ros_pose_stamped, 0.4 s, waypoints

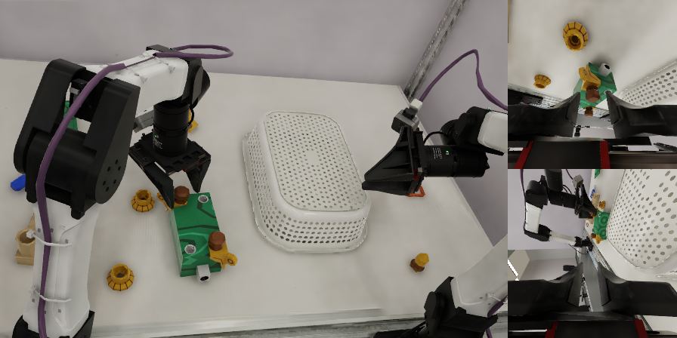R 240 -202 188, 23 94 -26, 18 -30 -94, 31. L 290 119 86, -1 -2 -100, 60 -80 1, 56. Camera -249 190 731, 66 -24 -71, -15 -97 19
right_pose: {position: {x: 0.2401, y: -0.2015, z: 0.1877}, orientation: {x: -0.794, y: -0.005, z: -0.146, w: 0.591}}
right_gripper: {position: 0.0307}
left_pose: {position: {x: 0.2904, y: 0.1185, z: 0.0861}, orientation: {x: 0.949, y: 0.315, z: -0.007, w: 0.010}}
left_gripper: {position: 0.0560}

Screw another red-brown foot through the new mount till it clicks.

right_pose: {position: {x: 0.2399, y: -0.2014, z: 0.1874}, orientation: {x: -0.793, y: -0.005, z: -0.147, w: 0.591}}
right_gripper: {position: 0.0309}
left_pose: {position: {x: 0.2885, y: 0.1220, z: 0.0859}, orientation: {x: 0.939, y: 0.342, z: -0.006, w: -0.013}}
left_gripper: {position: 0.0555}
